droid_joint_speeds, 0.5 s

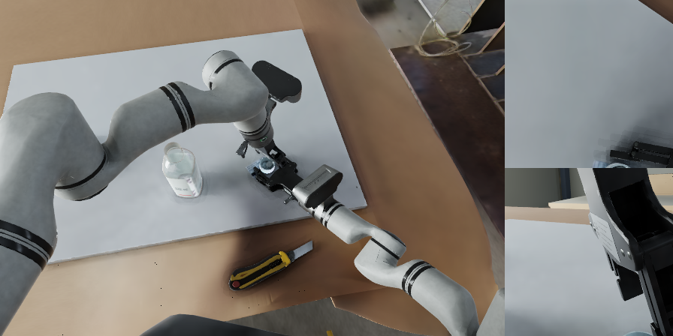R joints 41 111 -145 -42 -155 22 205, 475 40 33, 60 72 -34, 77 -64 -1, 51. L joints -80 -98 129 45 106 68 -195, 473 36 88, 23 -16 -96, -50 -87 3, 55. Camera 128 17 708, 44 8 -89, 17 -99 0

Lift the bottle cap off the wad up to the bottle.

[0.00, 0.00, 0.00, 0.00, 0.00, 0.00, 0.00, 0.19, 0.54, 0.49, -0.56, 0.82, -0.25, 0.15, -0.06, 0.11]
